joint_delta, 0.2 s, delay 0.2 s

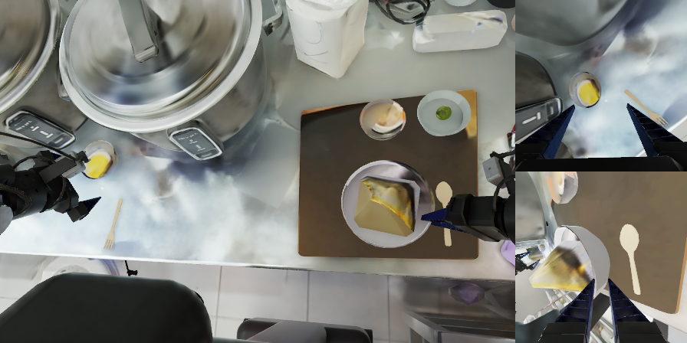R joints -4 -86 19 -88 -133 65 -98, 284 -340 65, 17 65 -74, -19 -72 -67, 26. L joints 15 82 13 -120 72 60 122, 350 411 97, 42 -8 -90, -78 -55 -31, 102. Camera 158 -197 851, 26 24 -93, 6 -97 -23

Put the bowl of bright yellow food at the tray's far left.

R546447459503453521481499 L500500500500500500500501
